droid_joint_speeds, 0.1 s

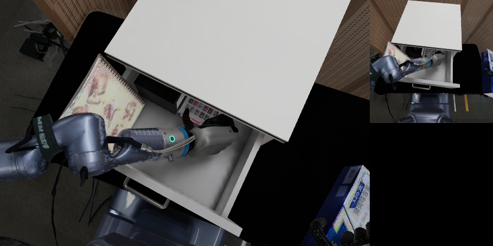R joints 8 9 23 -78 -119 112 37, 279 -303 605, 24 7 -97, 40 90 17, 50, tips -9 95 120, -21 136 143, -21 85 84, -35 80 71, -51 87 61. L joints -108 -42 -24 -90 43 -27 65, 434 -31 459, 66 37 -65, 15 -92 -37, 82, tips -17 87 130, -11 154 138, 6 84 83, 22 84 71, 39 90 64. Camera 267 -44 1050, 22 8 -97, 35 -94 0

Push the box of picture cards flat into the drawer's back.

[0.00, 0.00, 0.00, 0.00, 0.00, 0.00, 0.00, 0.67, 0.000, 0.000, 0.000, 0.000, 0.000, 0.000, 0.000, 0.000, 0.000, 0.000, 0.000, 0.000, 0.000, 0.000, 0.000, 0.02, 0.02, -0.05, -0.01, -0.05, -0.03, 0.01, 0.09, 0.000, 0.000, 0.000, 0.000, 0.000, 0.000, 0.000, 0.000, 0.000, 0.000, 0.000, 0.000, 0.000, 0.000, 0.000]
